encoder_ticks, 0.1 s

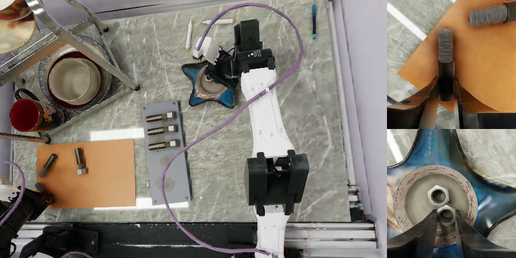R joints 6 147 128 -51 -38 -58, 542 -162 29, 20 66 -73, 95 -30 -1, 26. L joints 34 45 16 -33 -7 -12, 130 406 20, 34 36 -87, 73 -68 1, 20. Camera 304 -194 707, 10 15 -98, 3 -99 -14
2117,3726,3501,1471,1613,1384,26,2430,2557,2232,1669,1970,1914,20

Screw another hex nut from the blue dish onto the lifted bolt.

2117,3726,3501,1471,1613,1384,0,2421,2457,2270,1617,1967,1908,0
